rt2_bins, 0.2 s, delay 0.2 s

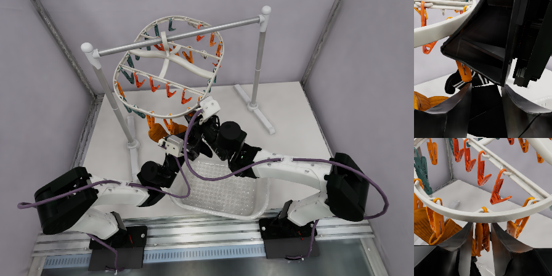R 304 18 322, 82 55 12, 55 -83 5, 18. L 267 10 268, 78 -52 34, -55 -83 -1, 38. Camera -174 -26 881, 56 -1 -83, -5 -100 -3

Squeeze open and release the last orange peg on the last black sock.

0 127 130 127 128 127 125 164 128 128 128 128 128 128 255
